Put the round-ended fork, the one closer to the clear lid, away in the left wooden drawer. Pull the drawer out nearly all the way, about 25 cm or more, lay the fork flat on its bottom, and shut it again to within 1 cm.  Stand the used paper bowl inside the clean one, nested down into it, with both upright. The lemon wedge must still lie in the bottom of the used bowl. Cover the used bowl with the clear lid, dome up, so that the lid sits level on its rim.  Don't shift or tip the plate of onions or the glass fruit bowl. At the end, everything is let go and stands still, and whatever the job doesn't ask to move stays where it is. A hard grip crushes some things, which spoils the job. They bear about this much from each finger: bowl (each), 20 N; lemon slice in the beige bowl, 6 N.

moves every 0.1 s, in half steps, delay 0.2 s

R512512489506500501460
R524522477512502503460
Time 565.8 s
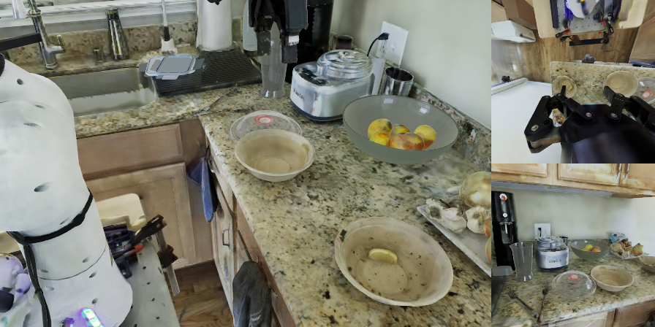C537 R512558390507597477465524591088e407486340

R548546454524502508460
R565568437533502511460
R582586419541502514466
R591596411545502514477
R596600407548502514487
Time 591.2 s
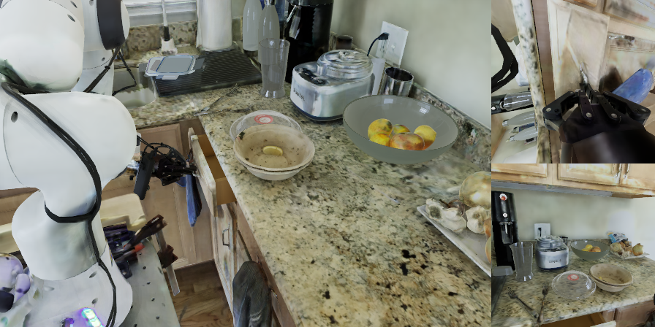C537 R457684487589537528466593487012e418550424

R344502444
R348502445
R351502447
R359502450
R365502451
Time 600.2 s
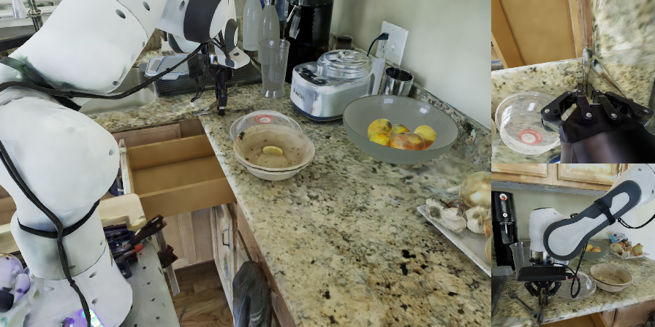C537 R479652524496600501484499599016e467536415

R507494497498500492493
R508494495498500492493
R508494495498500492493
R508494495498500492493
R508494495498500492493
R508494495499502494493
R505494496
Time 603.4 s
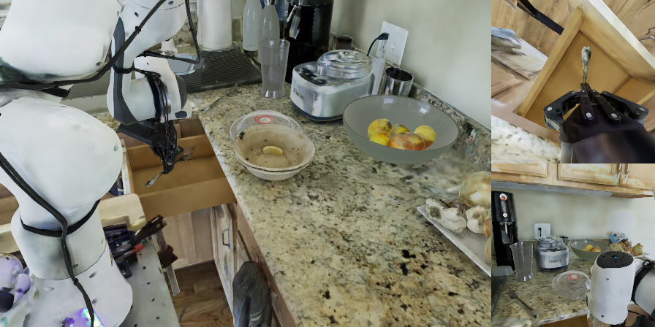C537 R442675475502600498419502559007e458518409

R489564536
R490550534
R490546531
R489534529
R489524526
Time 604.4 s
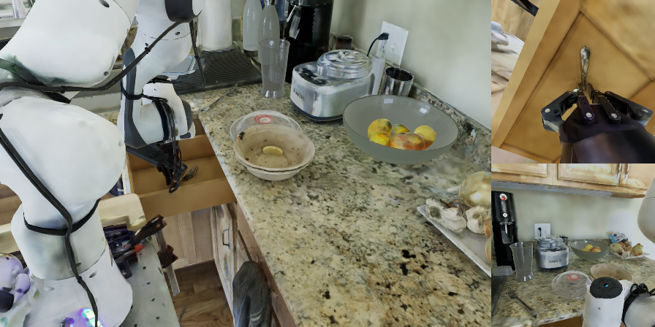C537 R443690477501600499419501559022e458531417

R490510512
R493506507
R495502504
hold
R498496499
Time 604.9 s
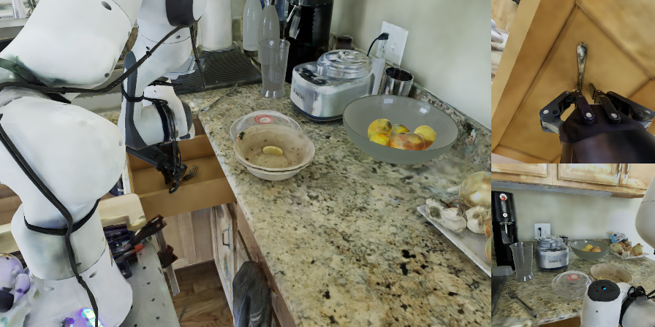C537 R442692480501600500419500559026e458533417

R499496497
R500496496
R500496496
R502496497
R502496497
R502496497
R502496497
R502496497
R500498496
R500498496
R500498496
R500498496
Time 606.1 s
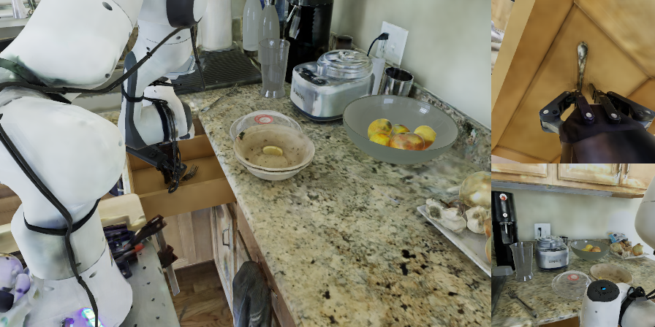C537 R441692480500600500419500559026e458533418

R500498496
R500498496
hold
hold
hold
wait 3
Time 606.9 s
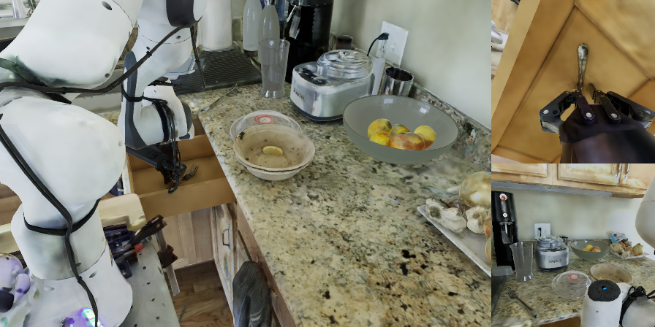C537 R441691479500600500419500559026e458532417

hold
R502480501
R502460501
R502420501498498496474
R502386497495494492474
R500356493495488482478
R496338488494482475488
R474354477491472461500
R451376469489462450500
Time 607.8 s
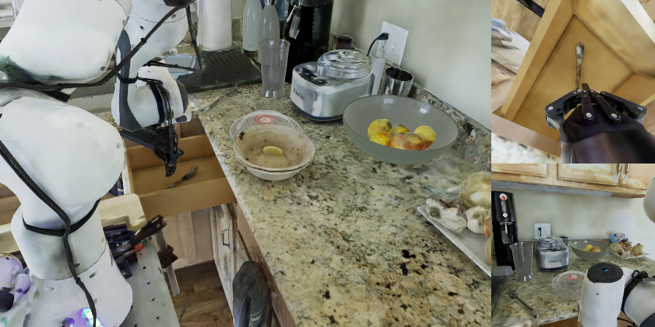C537 R441676481505600501418503557001e456522412

R422418463488456440500
R402452464488454436500
R395478467490454433500
R397494473493454432500
R397500483493454432500
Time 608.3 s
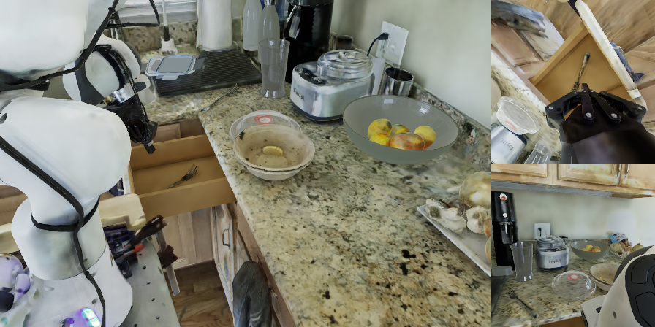C537 R430657475537593499412535533000e438508405

R395508491493452432500
R393520497492454434500
R391530498490454433500
R411558503491458440500
R432584507492464445500
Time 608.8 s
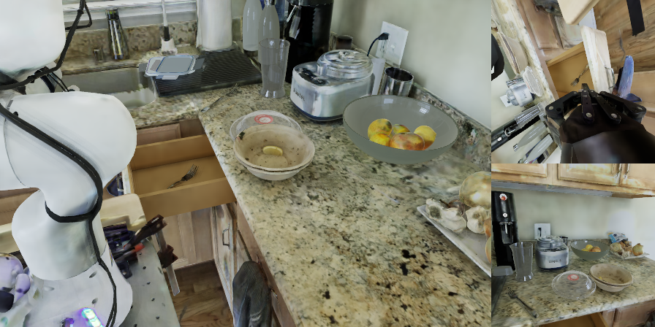C537 R411654467572568512431572504000e415514407

R469614516492472457500
R498634522491480466500
R524620529492486476500
R536598532493492481500
R535564531496496488500
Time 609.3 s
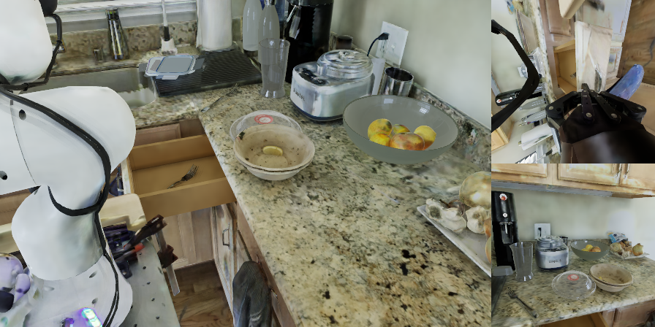C537 R402667466584546528455589490000e397532411

R527536529495498492500
R521522523496498495500
R521516520495498497500
R537516523495498497500
R552516526494498499500
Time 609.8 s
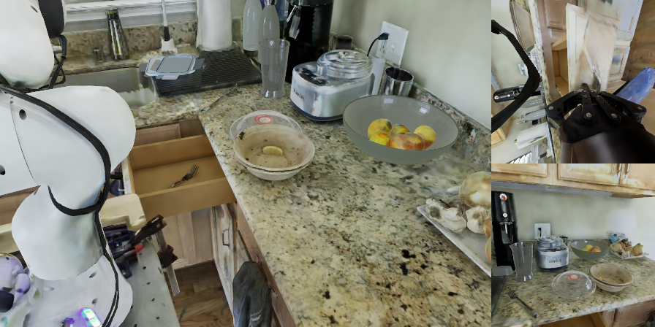C537 R409675469586541529460591489000e396542414

R575518531494498499500
R595518533493498500500
R618518538493498500500
R634514542493500500500
R645512544492500502500
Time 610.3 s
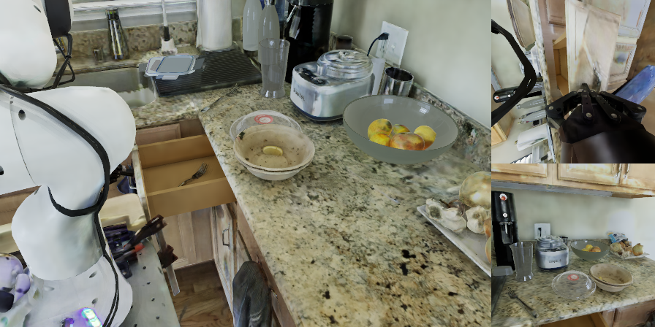C537 R418675474587540531462592489000e399542416

R647510545492500502500
R646510542492500502500
R642508542492498502500
R638510539492498502500
R635510540490498501500
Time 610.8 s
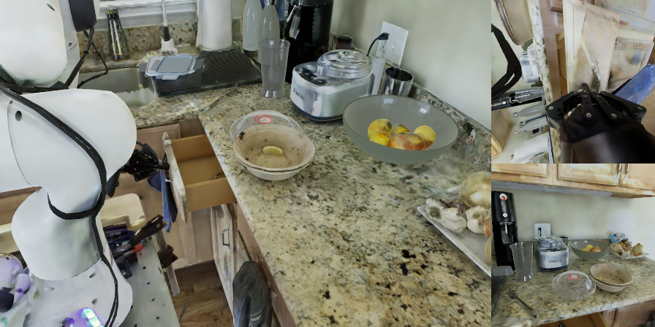C537 R443676483587539530462592490000e410541420

R622510534490498501500
R611508534490498501500
R585508530492498502500
R564510526492498502500
R546510524493498500500
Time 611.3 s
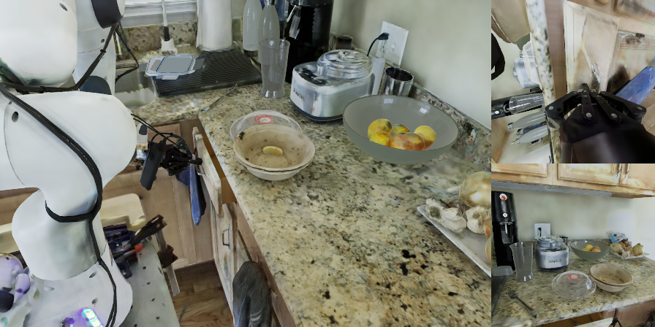C537 R467676490587540530462592490000e420540422

R537510523493498500500
R525512520493496500500
R517512518493496500500
R511512516493496500500
R508512514493498500500
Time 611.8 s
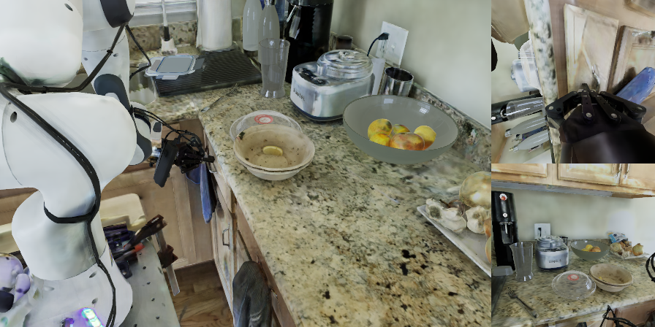C537 R475676491587540529461592490000e424540423

R508512514493498500500
R508512514493498500500
R506512513494498499500
R506512509
R504512505
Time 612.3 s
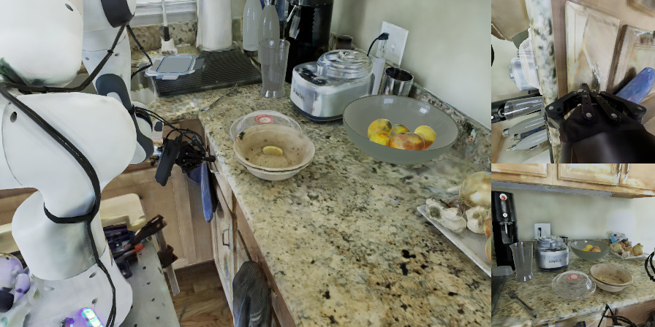C537 R475676492586541530461591488000e425541423

R503508502
R506504499
R507500497
R507496497
R507496497
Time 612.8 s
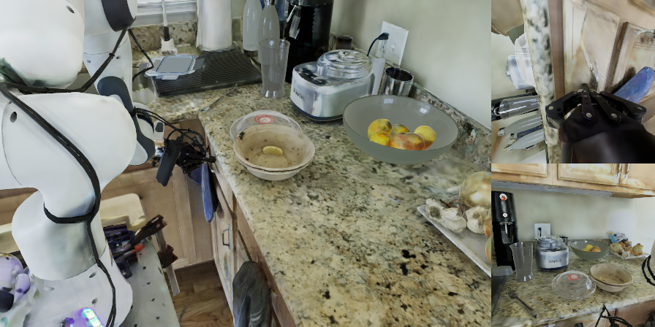C537 R475678494586541530461591486000e425542424

R507496497
R507496497
R507496497
R507496497
R507496497
R488492490
R470488484
R443480474
R417470467500502500500
R417444462500502504500
R430416461500504507500
R457374459499508513500
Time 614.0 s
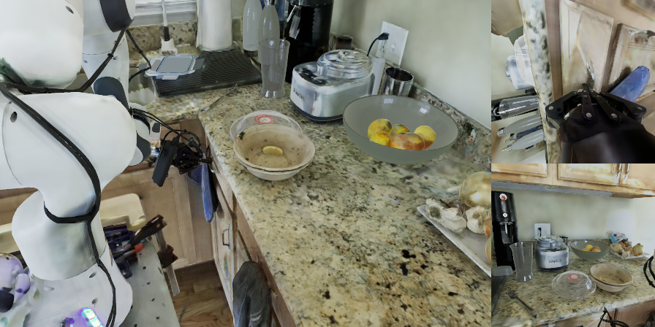C537 R471678493586542529460591486000e424541423

R478342456497510520500
R487322449496512526500
R490314444495512530500
R507328440495512535500
R520344442494512536500
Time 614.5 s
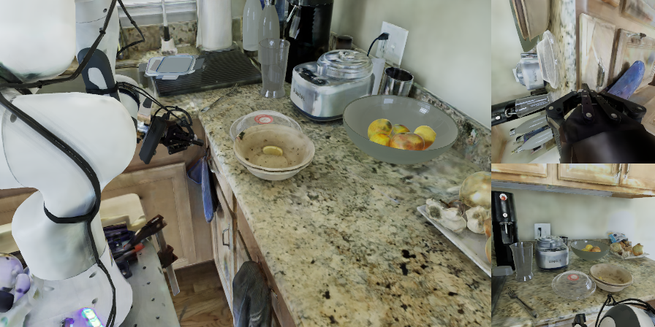C537 R467658493584549524452587489000e426525416

R555386447493512538500
R581422454493514541500
R605462464493514541500
R617488475494514539500
R623504485494514539500
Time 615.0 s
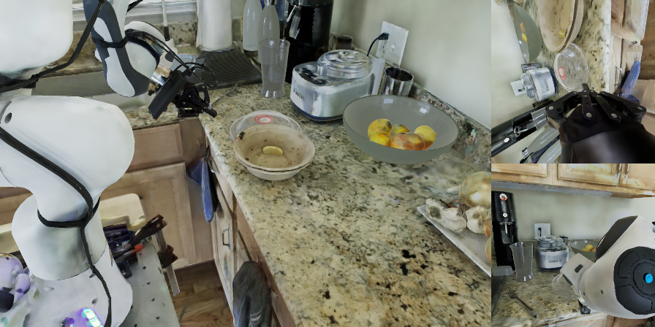C537 R481634490573567514434574493000e439504401

R623510497495514537500
R620512509497514538500
R620516516497514538500
R618520522497514538500
R615524527497514538500
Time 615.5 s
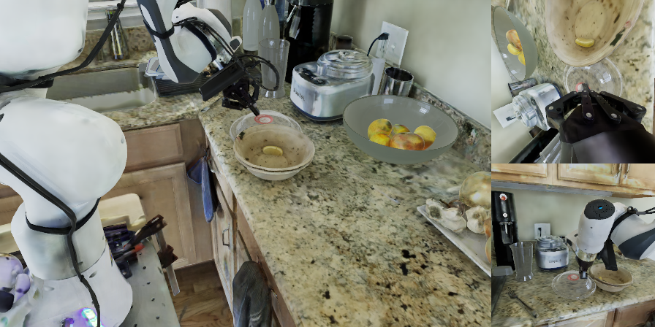C537 R512632488556583504417556500000e455504398

R600524532497512536500
R587526531496512533500
R553524528495510527500
R525522528493506522500
R492518524495504516500
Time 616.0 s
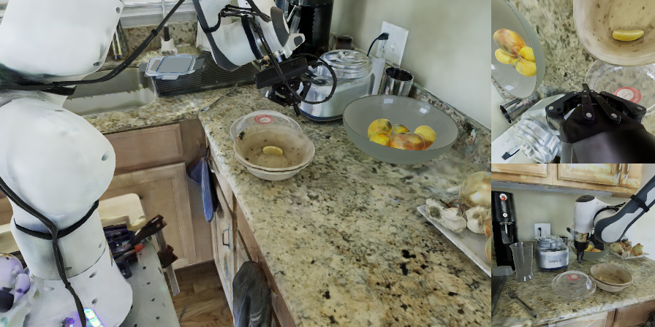C537 R540634489538592500408538508000e471512398

R471514520495502511500
R458510514495500508500
R455508507496500507500
R457506504496500507500
R466504502497500505500
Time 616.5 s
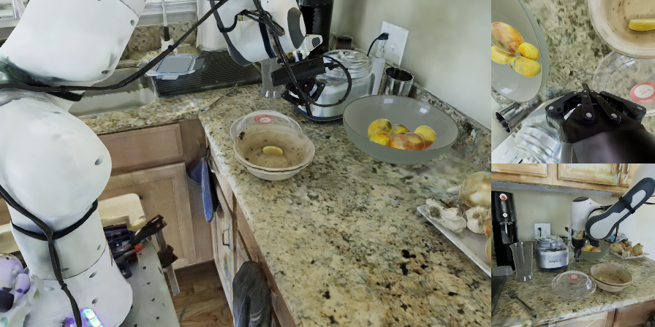C537 R546635492533594499406533509000e476519400

R478502498
R490500496
R496500495
R499498494
R499498494
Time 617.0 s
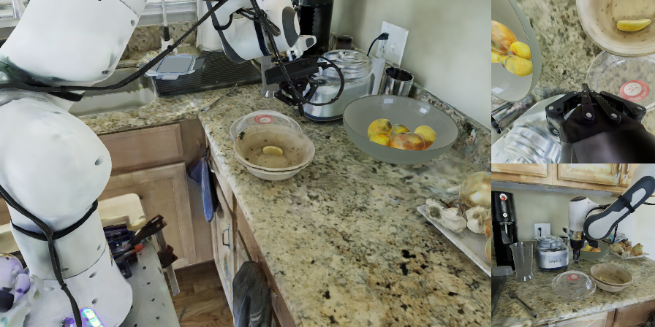C537 R542636493531595497405531508000e476519400

R499498494
R499498494
R499498494
R498498496
R499498497
R499496497
R501496498
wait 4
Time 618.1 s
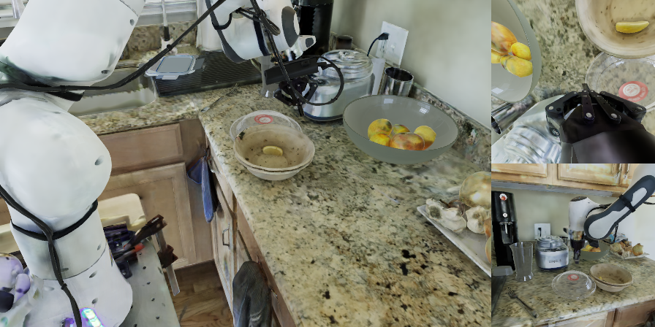C537 R541636493531595497405531508000e476518400

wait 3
R501518503
R501536503
R501556503
R504570505
R494564510
R483554513
R458534518
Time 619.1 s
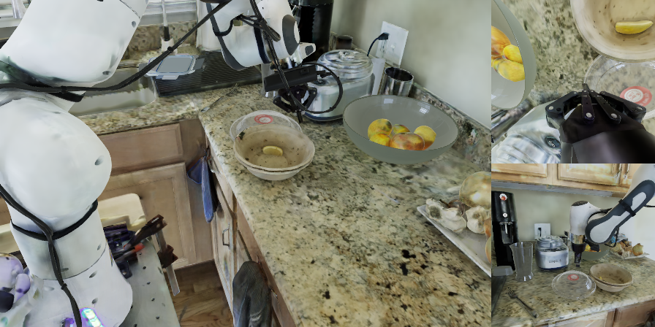C537 R540642491529596497405530510000e476520401

R438518520
R426508520
R419502516
R420496511
R420492507
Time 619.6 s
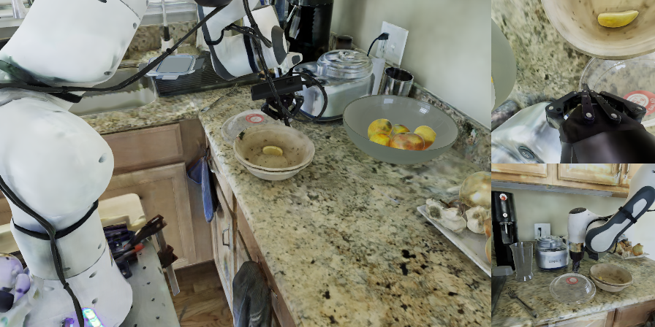C537 R530648493529596497405529510000e474521403

R421492505
R421492505
R431494504
R441494503
R466496502
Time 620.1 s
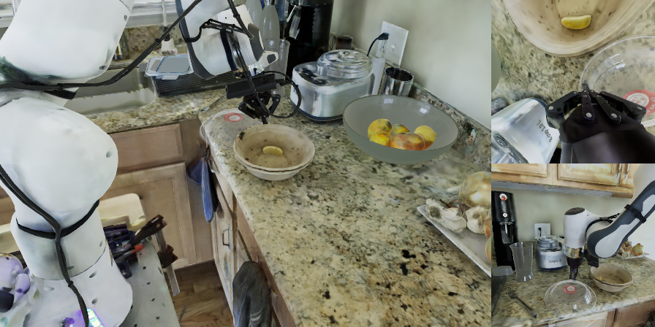C537 R514648495529596497405529510000e468518404

R485496502
R503476502
R512456503
R518426502
R520404498499498494500
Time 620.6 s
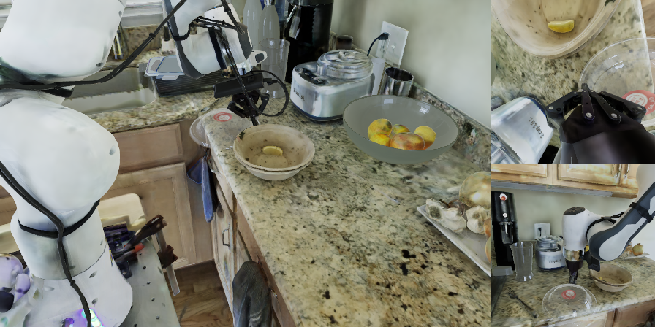C537 R508647495529596497405530510000e465515404

R494414494495498490532
R464432494493496484532
R414462498492494471529
R380484503491496459518
R353494505491496447509
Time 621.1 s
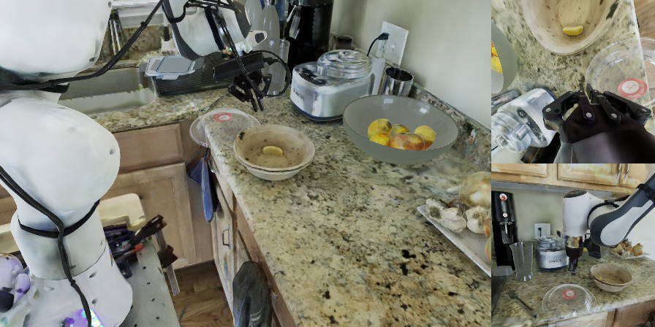C537 R509633496535594498407535511019e461509401

R344494508492498441500
R346490512493498436500
R353488516496498434500
R359494525496496434500
R363498534498496435500
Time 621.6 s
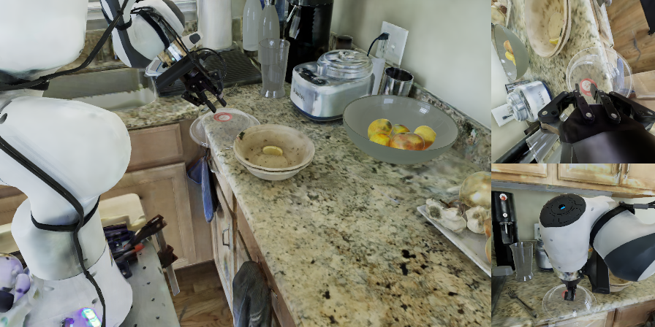C537 R478632496562578494422562506033e442509405

R386522539498496440500
R407542543498498442500
R450576542499498450500
R482602540500500455500
R503598537501500465500
